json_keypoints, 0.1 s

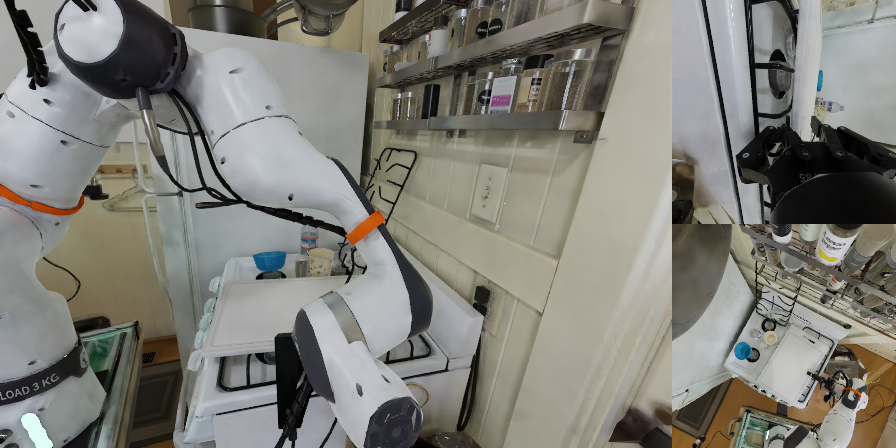R 462 -77 43, 15 90 -41, 8 40 91, 41. Camera 251 -533 467, 45 84 -32, 89 -46 5
{"arm": {"points": [443.8, -184.5, 92.1, 459.5, -89.0, 14.9, 464.4, -64.3, 70.4]}}

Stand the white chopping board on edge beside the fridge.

{"arm": {"points": [440.8, -197.0, 77.0, 460.0, -86.7, 25.4, 461.9, -75.6, 80.8]}}
